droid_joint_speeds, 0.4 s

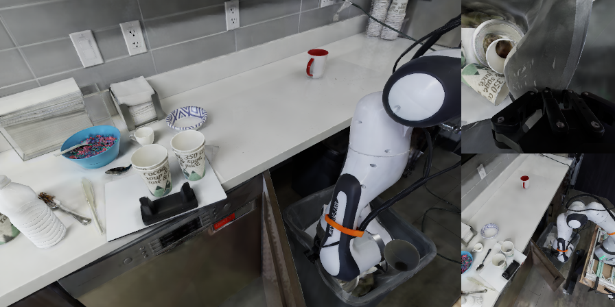R joints 4 65 10 -131 16 204 -3, 398 99 -337, 10 6 -99, 8 99 7, 19. Camera 160 519 517, 67 -36 -65, -52 -85 -7

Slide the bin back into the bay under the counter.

[-0.05, 0.06, -0.02, -0.06, -0.12, 0.10, -0.10, 1.00]
